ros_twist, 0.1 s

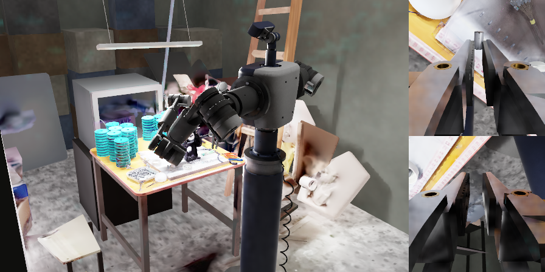R 354 -123 109, -20 50 -84, -93 -36 0, 12. L 466 83 54, -1 0 -100, 38 -92 0, 7. Camera -710 1447 860, 55 -76 -34, -81 -58 0

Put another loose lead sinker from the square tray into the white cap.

right_twist: {linear: {x: 0.000, y: 0.000, z: 0.000}, angular: {x: 0.00, y: 0.00, z: 0.00}}
right_gripper: {position: 0.013}
left_twist: {linear: {x: -0.041, y: -0.219, z: -0.001}, angular: {x: 0.00, y: -0.11, z: -1.40}}
left_gripper: {position: 0.004}
